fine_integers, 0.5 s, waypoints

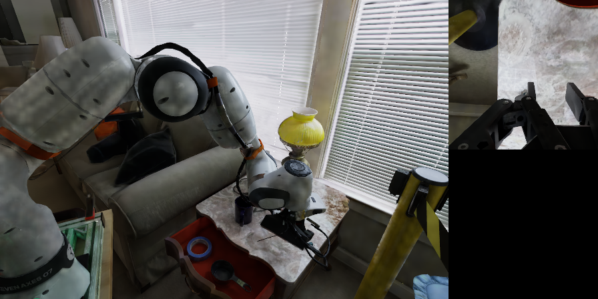R 679 -27 88, 19 9 -98, -43 90 0, 40. Camera 236 -437 728, 36 82 -45, 92 -40 0
67898,-2656,8849,-6391,28622,757,3984

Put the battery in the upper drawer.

76092,-2121,6907,134,29381,-16,3949
